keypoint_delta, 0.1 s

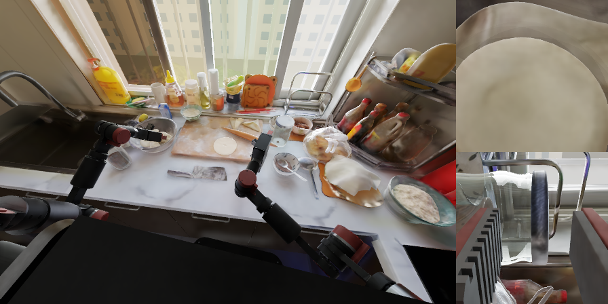R 178 481 497, 46 1 89, 1 -100 0, 25. L -373 567 590, 19 75 64, 96 0 -29, 70. Base. Head 12 50. Camera 625, -1 77 64, 100 1 0

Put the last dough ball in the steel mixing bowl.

R500500500500495500500504500 L501492500504500499495500502 B500500500 E500500
